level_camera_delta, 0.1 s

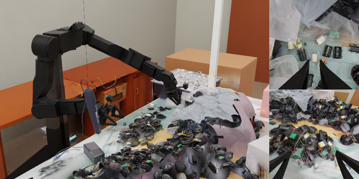R -86 719 1496, 88 35 -33, -34 -3 -94, 99. L 270 741 1787, 38 90 -21, -49 1 -87, 23. Camera 804, 0 34 94, 100 0 0

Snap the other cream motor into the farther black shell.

R500500500 L500507500500500501501
